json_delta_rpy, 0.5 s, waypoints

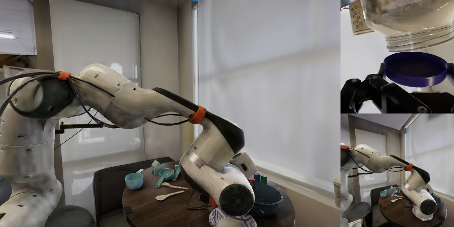R 623 -51 186, 59 80 -12, -77 60 20, 86. Camera 165 -555 427, 44 90 -7, 90 -44 -2

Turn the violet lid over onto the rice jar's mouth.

{"arm": {"position": {"x": -9.5, "y": 0.6, "z": -12.1}, "rotation": {"roll": -9.0, "pitch": -6.9, "yaw": 3.8}, "grip": 0.86}}
